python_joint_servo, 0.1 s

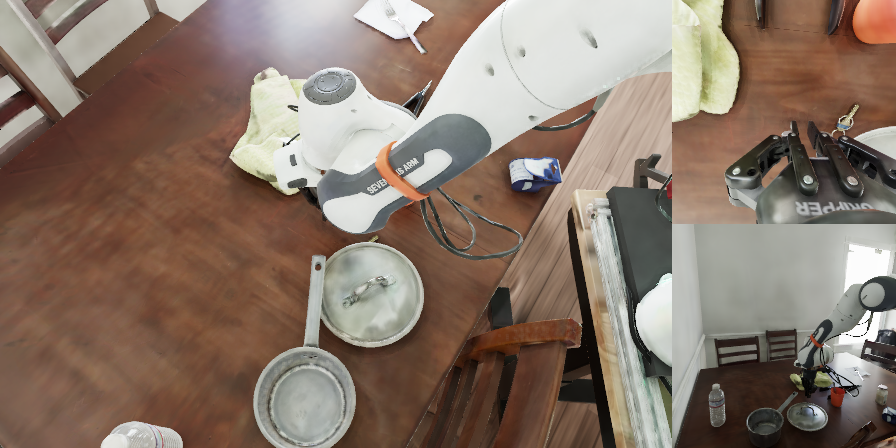R joints -12 37 -6 -112 10 149 -87, 581 -184 43, 0 0 -100, -89 45 0, 21. Camera 539 233 825, 4 -46 -89, -100 -8 0
arm.servo_j([-0.203, 0.650, -0.098, -1.954, 0.173, 2.608, -1.520])
arm.gripper.move(0.021)

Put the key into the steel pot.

arm.servo_j([-0.184, 0.534, -0.117, -2.157, 0.187, 2.690, -1.468])
